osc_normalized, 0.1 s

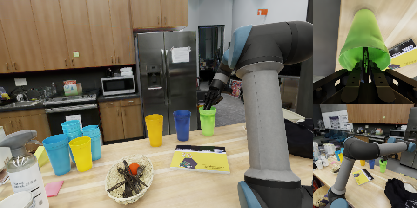R 622 -35 157, -17 59 -79, -96 -26 1, 11. Camera -202 454 433, 94 -24 -25, -27 -96 -8

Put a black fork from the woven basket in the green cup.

[0.000, 0.000, 0.000, 0.000, 0.000, 0.000, 0.94]
